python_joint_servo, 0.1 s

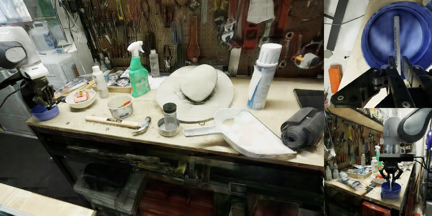R joints -2 -3 13 -146 2 145 77, 442 93 45, -1 4 -100, 93 37 0, 17. Camera -23 -611 438, 78 26 -57, 27 -96 -8
arm.servo_j([-0.036, -0.044, 0.229, -2.551, 0.038, 2.525, 1.344])
arm.gripper.move(0.017)

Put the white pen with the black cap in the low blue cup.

arm.gripper.move(0.021)
